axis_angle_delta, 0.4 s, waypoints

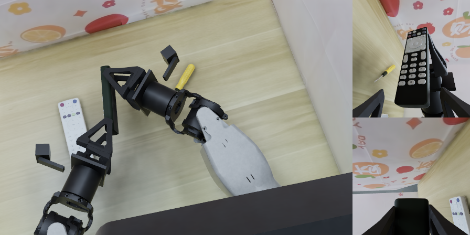R 511 97 149, 66 73 -16, -6 -17 -98, 38. L 398 128 155, 84 -50 -22, 12 -22 97, 67. Camera 150 43 980, 29 -6 -96, -22 -98 0

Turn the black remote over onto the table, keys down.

right position: 1.5 1.4 -0.7; rotation: -0.88 0.19 -0.43 13.6; gripper: 0.0
left position: -1.2 1.8 -0.4; rotation: 0.86 0.40 0.31 18.1; gripper: 6.8
